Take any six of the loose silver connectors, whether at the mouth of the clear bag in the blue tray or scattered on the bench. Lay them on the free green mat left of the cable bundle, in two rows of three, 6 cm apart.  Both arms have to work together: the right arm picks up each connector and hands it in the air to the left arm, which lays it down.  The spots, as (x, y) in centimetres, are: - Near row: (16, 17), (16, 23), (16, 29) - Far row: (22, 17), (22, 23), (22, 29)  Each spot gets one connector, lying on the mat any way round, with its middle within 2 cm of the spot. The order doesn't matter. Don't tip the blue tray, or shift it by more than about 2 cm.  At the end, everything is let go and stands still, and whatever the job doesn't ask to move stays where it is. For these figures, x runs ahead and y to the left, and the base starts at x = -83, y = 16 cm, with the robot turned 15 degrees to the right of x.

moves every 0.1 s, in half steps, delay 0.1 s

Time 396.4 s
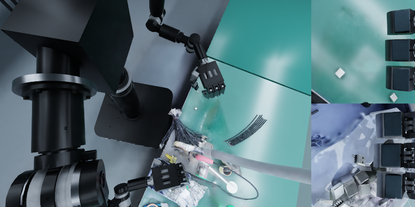C571 R522728224512596476412521542016e425648178 L569705338502599512582505444031e497671434 E500550

R494472499
R490470508
R487472515
R485484526
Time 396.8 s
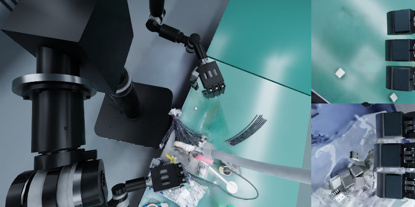C571 R521722226513596477412522542016e423645176 L569705338502599512582505444031e497671434 E500550

R483496534
R486498530
R490498521
R496500509
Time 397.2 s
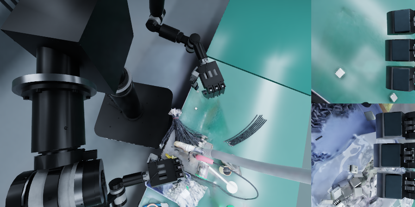C571 R518720231512596477412521542016e421646177 L569705338502599512582505444031e497671434 E500550

hold
hold
hold
R505498495497494495500
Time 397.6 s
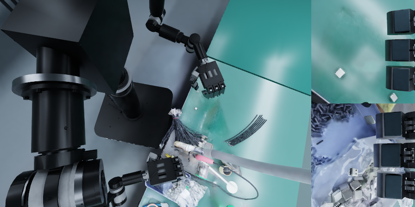C571 R517720232512597477412521542016e421646178 L569705338502599512582505444031e497671434 E500550

R510498492496490491500
R521496483495482485500
R530494477492476481500
R531496475490480484500
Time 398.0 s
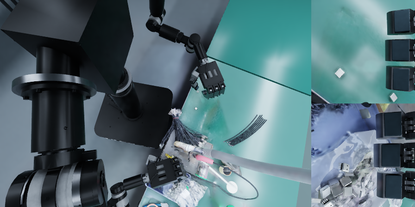C571 R520720230523594476410530532016e425646175 L569705338502599512582505444031e497671434 E500550

R528500480493484487500
R520506489496492493500
R513508495
R506510499
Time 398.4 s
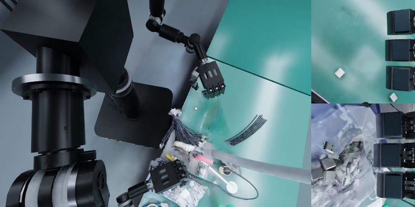C571 R525720226532591475410538523016e430646174 L569705338502599512582505444031e497671434 E500550

R502512500
R500510500
R500506502
hold
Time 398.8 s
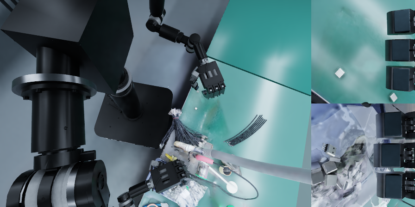C571 R526722226532591475410538523016e430647175 L569705338502599512582505444031e497671434 E500550

hold
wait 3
R500504500
R502506500
R500506500
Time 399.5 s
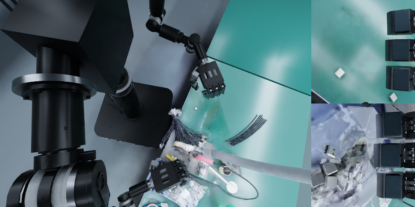C571 R526723227532591475410538523016e431648176 L569705338502599512582505444031e497671434 E500550

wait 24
R500500498
R499500496
R499500496
R497500497
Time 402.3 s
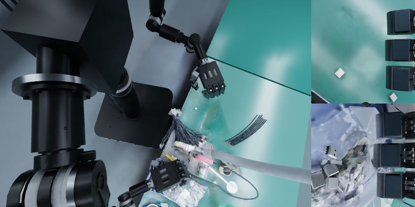C571 R526724226532591475410538523016e431648176 L569705338502599512582505444031e497671434 E500550

hold
R499500496
R499500496
R497502497
R497502497
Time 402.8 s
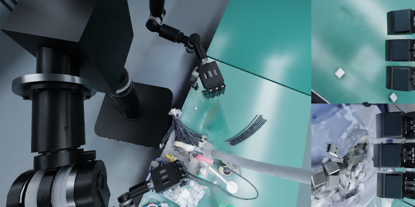C571 R526724226532591475410538523016e431648176 L569705338502599512582505444031e497671434 E500550

R499502496
R499502496
R497502497
R497500497
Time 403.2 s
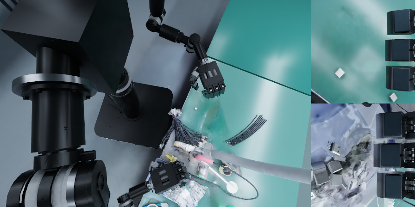C571 R525724225533591476410538523016e431648176 L569705338502599512582505444031e497671434 E500550

R499500496
R499502496
R499502496
R497502497
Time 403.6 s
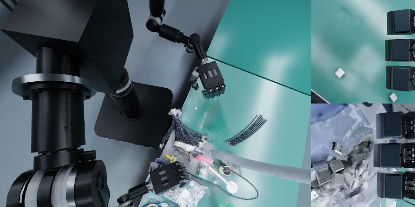C571 R525724225532591476410538523016e431648176 L569705338502599512582505444031e497671434 E500550

R497502497
hold
R497502497
R497500497
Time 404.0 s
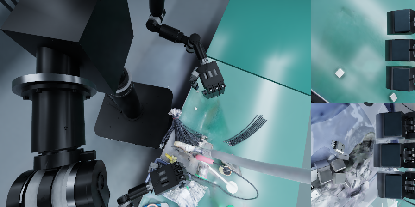C571 R525724224533591476410538523016e431648176 L569705338502599512582505444031e497671434 E500550

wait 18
R500500498
R499500494
R496498493
R497492495
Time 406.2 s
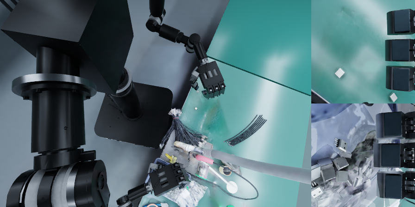C571 R524724223533591476410538523016e430647175 L569705338502599512582505444031e497671434 E500550

R497488497
R497480495502506502500
R497474495505514503500
R494476499512530508500
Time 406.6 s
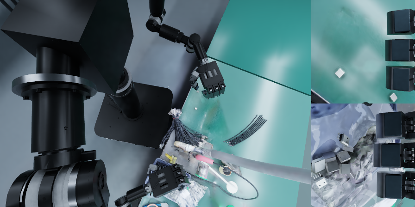C571 R523721221530592475411537528016e427646175 L569705338502599512582505444031e497671434 E500550

R492478502517544513500
R494486510520550516500
R497492515520552516500
R498494519521552514507
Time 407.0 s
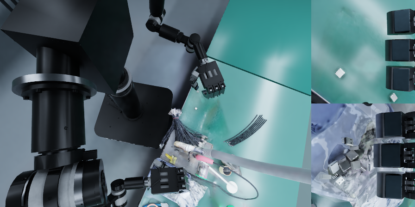C571 R523717222514596477422525557016e420648181 L569705338502599512582505444031e497671434 E500550

R500494518521552514507
R500492518521552514500
R500492520521550514505
R499494516517540511506
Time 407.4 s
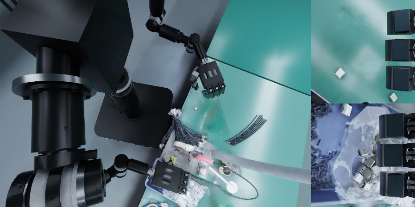C571 R523716225496599488448509585024e412658201 L569705338502599512582505444031e497671434 E500550

R501496514514530507500
R502498508507516503500
R501498504
hold
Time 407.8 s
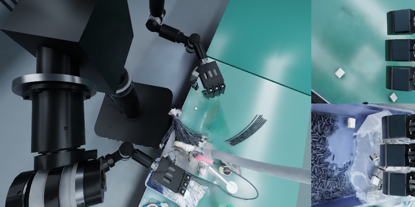C571 R523714227490599496464500593027e412663216 L569705338502599512582505444031e497671434 E500550

hold
hold
R494498489500512500514
R486496481498524498514
R473494471496540499528
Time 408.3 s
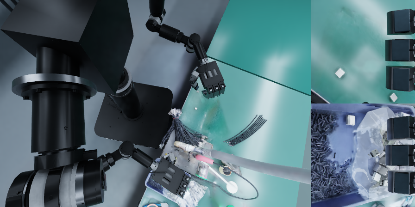C571 R522714225491600497470501595039e412663219 L569705338502599512582505444031e497671434 E500550

R467492460494554499526
R465492461495558497532
R465492461495556495525
R476508476493550497522
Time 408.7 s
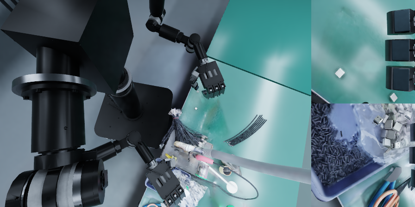C571 R514713216490599496509505599089e417666236 L569705338502599512582505444031e497671434 E500550

R488524492494546499515
R497530505498534498508
R503532512498522498500
R504526507498510500500
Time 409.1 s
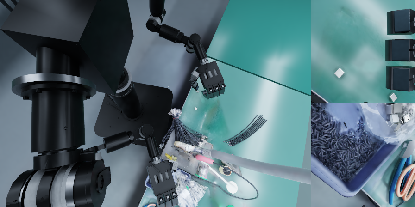C571 R511718214490599495538509592111e429668249 L569705338502599512582505444031e497671434 E500550

R501520504
R500514502
R500510502
R500504502
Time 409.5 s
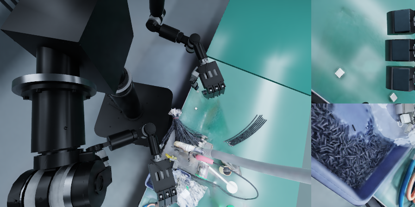C571 R512722215489599494540510591111e433669252 L569705338502599512582505444031e497671434 E500550

hold
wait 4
R500502498
R500504500
hold
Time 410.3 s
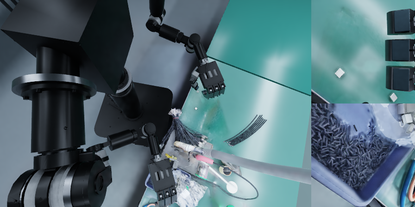C571 R512723216489599494540510591111e434669252 L569705338502599512582505444031e497671434 E500550

R500504500
R500506498
R500506498
R500508500
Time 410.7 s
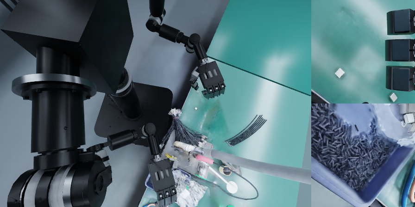C571 R512723216489599494540509591111e434669252 L569705338502599512582505444031e497671434 E500550

R500504500
hold
hold
hold
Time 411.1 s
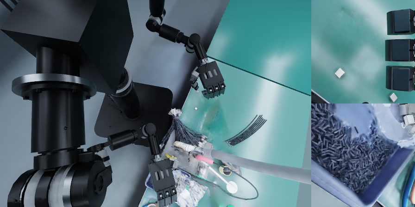C571 R512724216490599494541509591111e435669252 L569705338502599512582505444031e497671434 E500550

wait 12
R500500498
R499498496498500500500
R499498494495500503500
R498496492495500503500
R498496490495500503500
R497496488493500504500
R498498492
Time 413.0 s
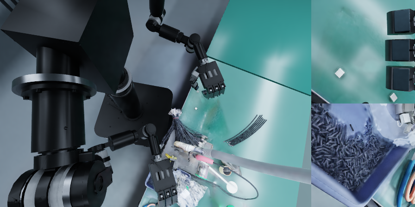C571 R512723214488599490540515591111e435669251 L569705338502599512582505444031e497671434 E500550

R499498494496500501500
R498496492494500501500
R498496492
R498496492497500503500
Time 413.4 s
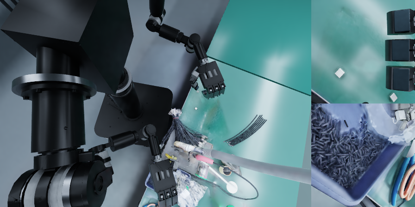C571 R512723212487598487540517590111e436669251 L569705338502599512582505444031e497671434 E500550

R498496492495500503500
R501498494494500501500
R499498496
R499498494496502501500
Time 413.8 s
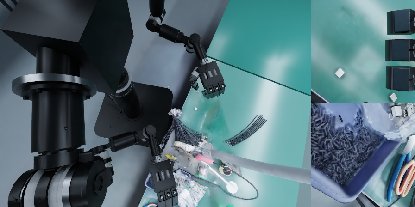C571 R511722211485598484540521589111e437669250 L569705338502599512582505444031e497671434 E500550

R499498494
R499496496497500503500
R499498496
R501498496
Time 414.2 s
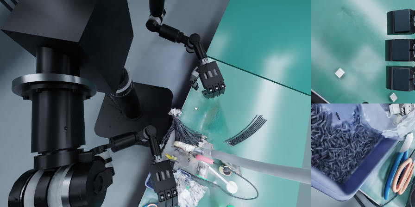C571 R511722210483597481539524589111e437670250 L569705338502599512582505444031e497671434 E500550

R499498494496500501500
R499498494
R501498496496500501500
R499498496
